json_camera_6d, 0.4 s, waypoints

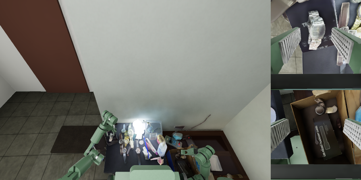R 440 554 1074, -7 52 85, 99 17 -1, 85. L -236 424 1193, -2 71 71, 99 -6 9, 54. Camera 1280, 2 -71 -71
{"right": {"position": [0.440, 0.554, 1.074], "rotation": [0.149, -0.839, 0.523, 0.986, 0.165, -0.014], "gripper": 0.085}, "left": {"position": [-0.236, 0.424, 1.193], "rotation": [-0.101, -0.703, 0.704, 0.995, -0.057, 0.086], "gripper": 0.054}}

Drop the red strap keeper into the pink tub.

{"right": {"position": [0.308, 0.581, 1.053], "rotation": [0.444, -0.595, 0.670, 0.860, 0.492, -0.133], "gripper": 0.085}, "left": {"position": [-0.236, 0.424, 1.193], "rotation": [-0.100, -0.703, 0.704, 0.995, -0.056, 0.086], "gripper": 0.055}}
